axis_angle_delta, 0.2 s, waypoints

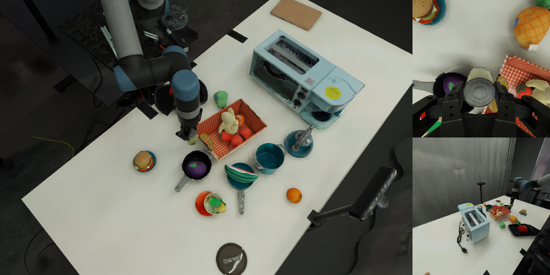R 616 -211 203, 0 0 -100, -17 99 0, 39. Camera 963 -518 1066, -30 34 -89, 75 67 0

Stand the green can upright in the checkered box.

position: 1.0 3.6 -0.7; rotation: 0.01 0.01 1.00 23.3; gripper: 0.0
